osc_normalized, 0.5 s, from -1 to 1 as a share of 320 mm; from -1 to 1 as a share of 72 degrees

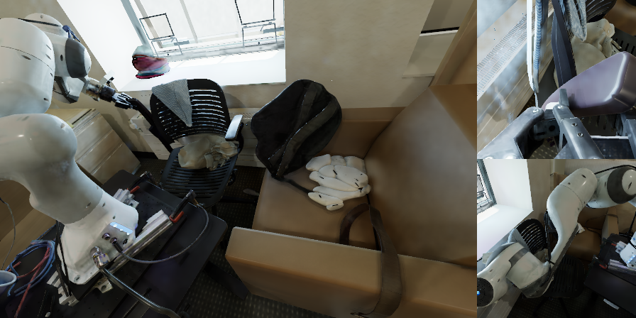R 486 501 82, 46 -52 -72, -69 -72 8, 40. Camera 30 -551 533, 51 48 -71, 52 -83 -19

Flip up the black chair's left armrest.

[-0.007, -0.001, 0.015, 0.074, -0.101, -0.130, -0.75]
